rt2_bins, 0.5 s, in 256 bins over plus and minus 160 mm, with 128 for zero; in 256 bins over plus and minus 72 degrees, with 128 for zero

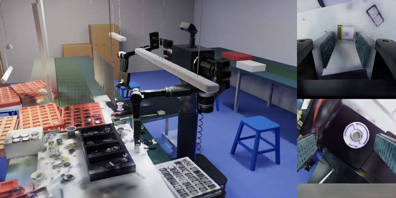R 420 -420 142, 17 14 -98, 61 -79 0, 82. L 546 392 92, 0 0 -100, 21 98 0, 32. Camera 942 1677 896, -32 -88 -34, -94 34 0

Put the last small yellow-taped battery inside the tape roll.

0 128 128 128 128 128 128 0 128 128 128 128 128 127 200
